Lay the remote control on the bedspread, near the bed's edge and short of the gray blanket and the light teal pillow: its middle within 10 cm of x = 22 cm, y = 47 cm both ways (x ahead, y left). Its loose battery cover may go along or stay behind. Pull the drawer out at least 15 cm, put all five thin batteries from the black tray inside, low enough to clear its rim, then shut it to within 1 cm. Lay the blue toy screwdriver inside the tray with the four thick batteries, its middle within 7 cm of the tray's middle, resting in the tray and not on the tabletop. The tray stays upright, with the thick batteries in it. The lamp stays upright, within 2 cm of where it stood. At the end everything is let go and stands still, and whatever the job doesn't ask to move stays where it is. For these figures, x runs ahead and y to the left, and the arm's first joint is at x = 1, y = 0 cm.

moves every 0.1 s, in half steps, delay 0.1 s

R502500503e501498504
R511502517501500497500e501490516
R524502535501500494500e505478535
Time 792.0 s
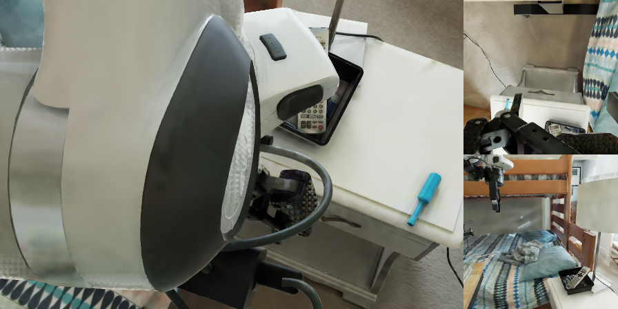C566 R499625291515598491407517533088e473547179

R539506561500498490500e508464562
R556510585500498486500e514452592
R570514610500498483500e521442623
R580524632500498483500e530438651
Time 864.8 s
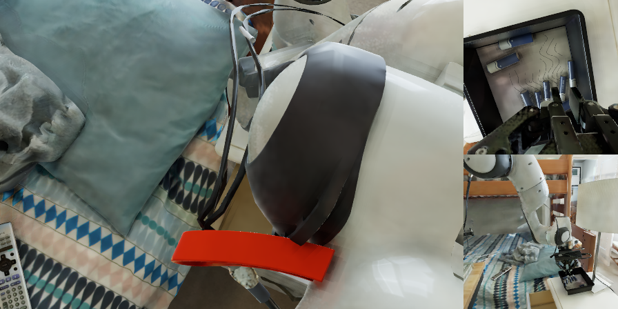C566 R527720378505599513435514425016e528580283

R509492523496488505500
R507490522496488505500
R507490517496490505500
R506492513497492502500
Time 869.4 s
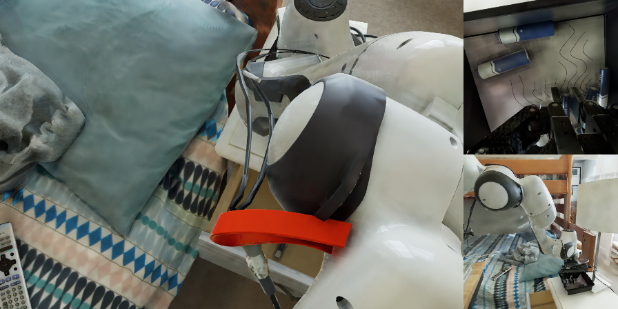C566 R527739385501599513441510420016e531600289

R499500498500500500484
R499500498500500500484
R499500498500500500486
R499500498500500500491
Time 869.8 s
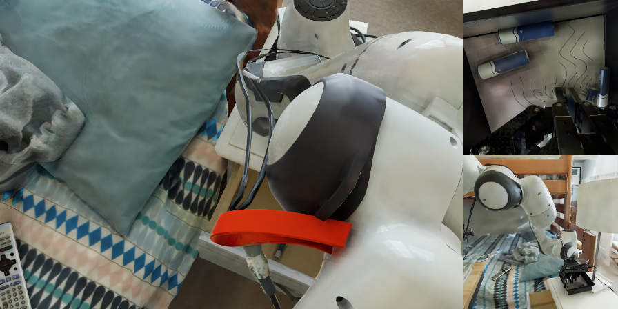C566 R528739385501599513441511420010e531600289

R499500498500500500491
R499500498500500500491
R501496497
R499492496
R498482494
R499474491
R498454487
R498436482
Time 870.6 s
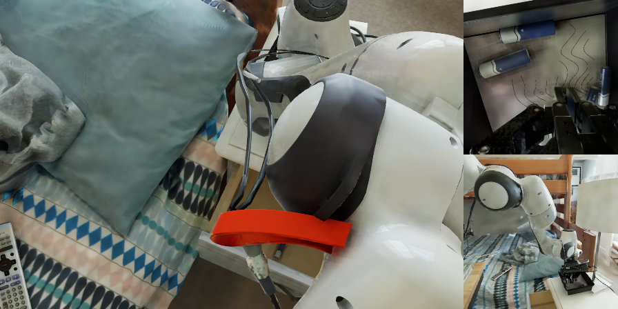C566 R528739386501599513441511420010e531600289

R496412473
R495394465
R497396463
R500402464493500500491
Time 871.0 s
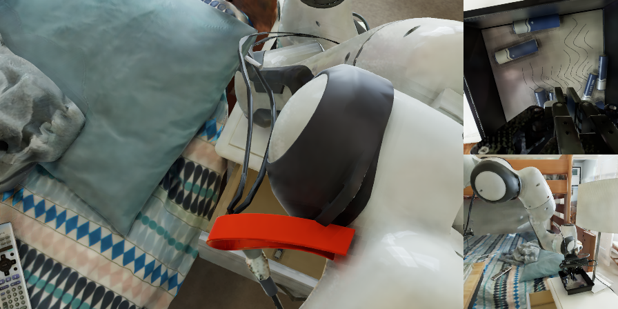C566 R527730387501599516441513420010e531593287

R498432462491500501491
R494456463491500501491
R492476464492500503491
R492486467491500504491
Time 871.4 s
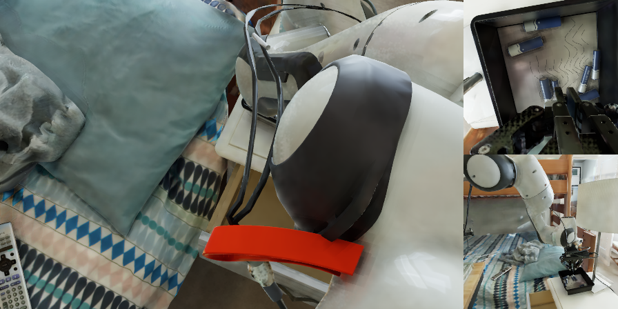C566 R528721387503599516441515420010e531586284

R494486470492502503491
R495484472492502503491
R497484478494500502491
R499486484
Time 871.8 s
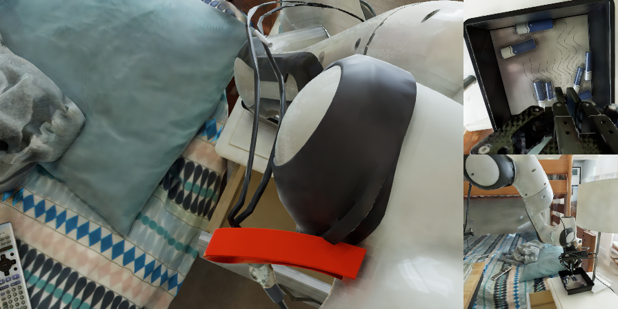C566 R527721384502599514441512420010e531585284

R500490490
R499496496
hold
R499504503
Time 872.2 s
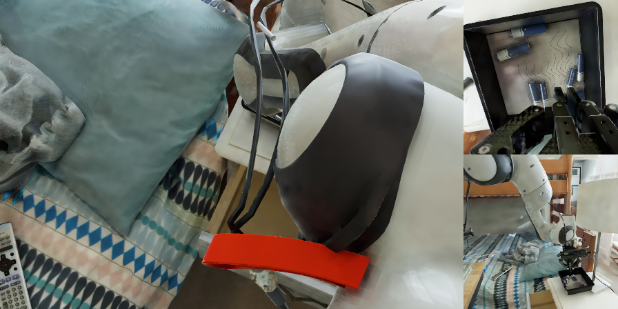C566 R527719382502599512440511420010e531583282

R501504504
R501504504
R501504504
R501504504
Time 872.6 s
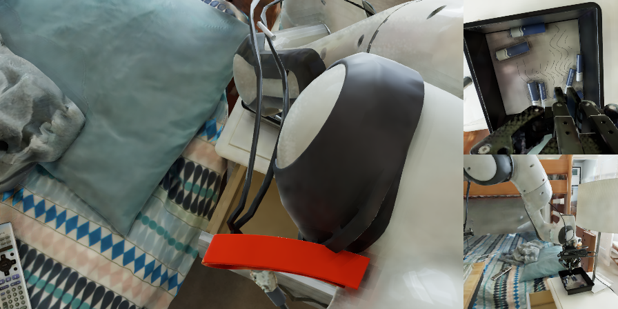C566 R527719382501599512441511420010e531583282

R501504504
R501504504
R501504504
R502508474502516496491
R502512446504532492491
R500510447504530492491
R499502431505534487491
R499492421506540484491
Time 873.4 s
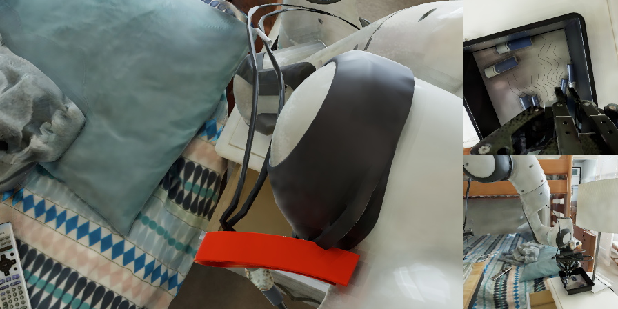C566 R528722377504599512433511427010e530581282

R499484435507534486491
R498482426509538484491
R498482419508542483491
R498484433507534486491
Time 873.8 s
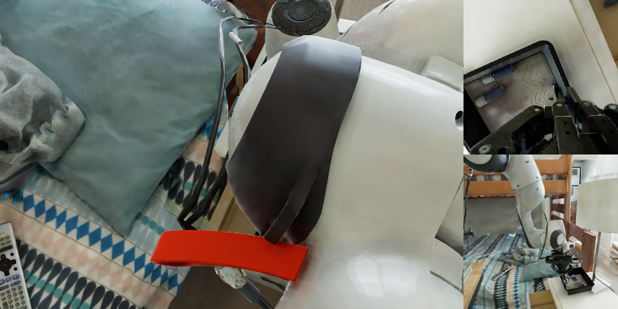C566 R528724367512599511422516440010e524576283

R494484427508536487491
R494486420510542486491
R497486435509534489491
R494488427508536487491
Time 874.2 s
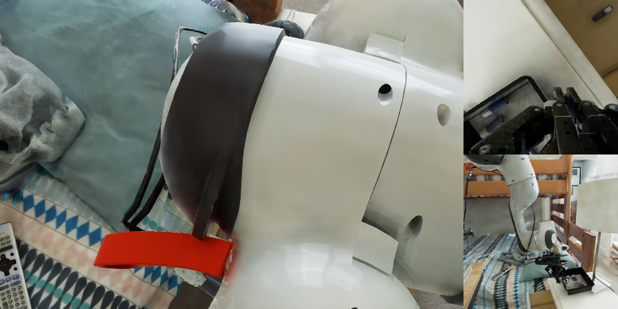C566 R528725356521597510413523456010e515571283

R493488422508542487491
R494496417510548486491
R491502416511552485491
R492516421511552485491
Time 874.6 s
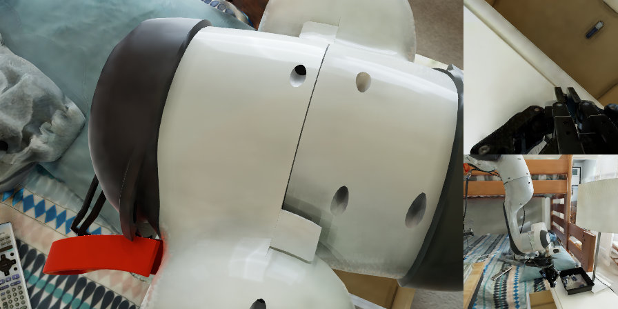C566 R529726345530595506408530475010e507568284

R493530425511552485491
R495552440509544489491
R501574456508536490491
R506590467506530491491
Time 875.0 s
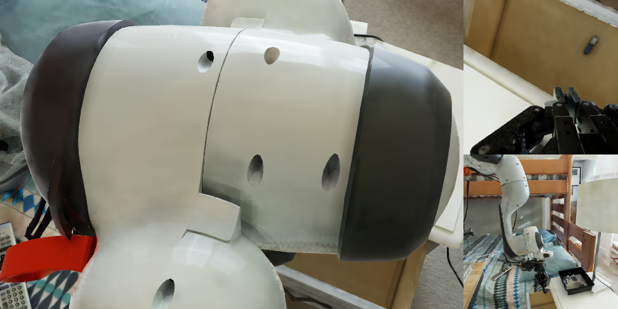C566 R528731333537593501407537500010e499570287

R506576484506520491491
R506582498507516493491
R504588509508516494491
R506600513508518494491
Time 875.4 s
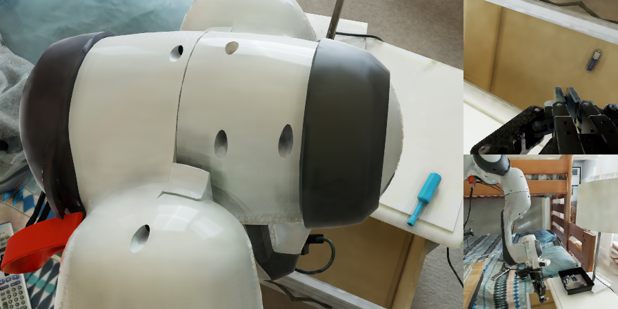C566 R528742328541591496410541511010e495578292

R505586514507514495491
R503592515507510495491
R501596516506508498491
R499604516506506498491e493602529
